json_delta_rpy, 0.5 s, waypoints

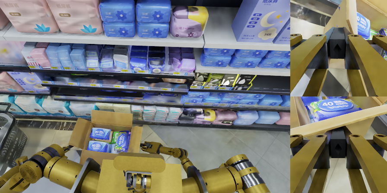R 318 54 335, 31 71 -64, 92 -40 0, 0. L 290 602 329, 68 -40 -61, -6 -86 50, 0. Camera -130 -27 1728, 56 4 -83, 6 -100 0

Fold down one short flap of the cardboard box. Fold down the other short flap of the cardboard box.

{"right": {"position": {"x": 0.7, "y": 23.4, "z": 11.7}, "rotation": {"roll": -0.3, "pitch": -0.6, "yaw": -0.3}}, "left": {"position": {"x": -0.3, "y": -20.0, "z": 17.7}, "rotation": {"roll": 0.0, "pitch": 0.2, "yaw": 0.2}}}
